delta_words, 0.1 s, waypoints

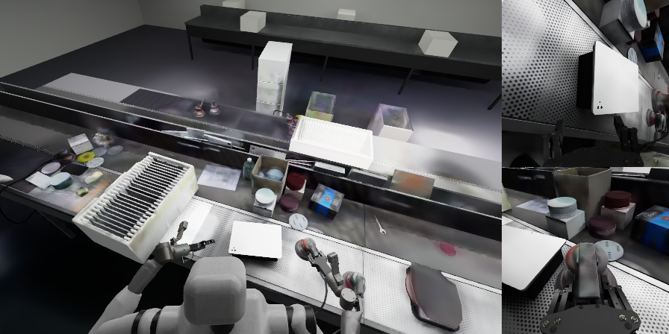R 353 1113 474, -33 26 91, 94 0 34, 39. L -192 1112 508, 61 64 47, 70 -71 6, 72. Camera 1286, 2 72 70, 100 -3 0

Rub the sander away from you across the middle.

R right 5 down 67 near 5 cw 8 close 39 L right 0 tipaway 0
